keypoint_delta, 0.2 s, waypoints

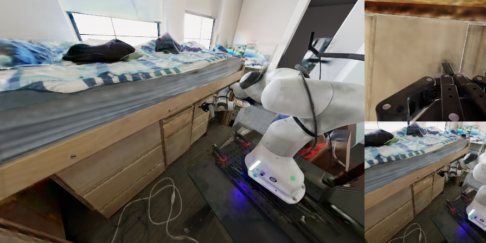R 211 604 1097, -80 34 49, -33 -94 11, 0. Camera 111, 2 59 81, 100 -4 0

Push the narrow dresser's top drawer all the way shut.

R490503509502503501499495502
